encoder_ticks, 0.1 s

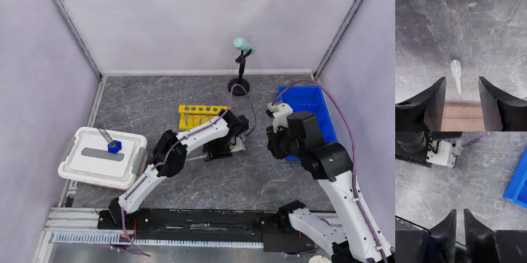R joints 22 53 72 -64 -2 -1, 200 -216 266, 64 30 -71, 42 -91 0, 11. L joints -53 146 131 -86 -5 24, 267 -10 29, -6 20 -98, -98 -20 2, 39. Camera -154 -13 967, 50 4 -87, 3 -100 -4
2304,2650,2866,1317,2031,2033,11,1439,3706,3537,1065,1996,2327,39

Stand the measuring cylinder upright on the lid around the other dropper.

2304,2650,2866,1317,2031,2033,11,1442,3719,3537,1087,1996,2324,38
